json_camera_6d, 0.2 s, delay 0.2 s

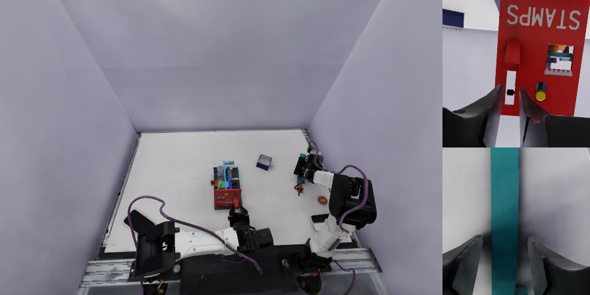R 456 138 983, 26 -8 96, 93 29 -22, 52. L 67 253 736, -2 -16 99, -100 7 -1, 21. Camera 878, 0 -62 -79
{"right": {"position": [0.456, 0.138, 0.983], "rotation": [0.261, -0.954, -0.150, 0.931, 0.290, -0.222], "gripper": 0.052}, "left": {"position": [0.067, 0.253, 0.736], "rotation": [0.066, 0.985, 0.160, -0.998, 0.069, -0.012], "gripper": 0.021}}

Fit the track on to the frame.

{"right": {"position": [0.456, 0.137, 0.983], "rotation": [0.256, -0.955, -0.151, 0.933, 0.285, -0.220], "gripper": 0.015}, "left": {"position": [0.067, 0.253, 0.736], "rotation": [0.066, 0.985, 0.159, -0.998, 0.069, -0.012], "gripper": 0.020}}
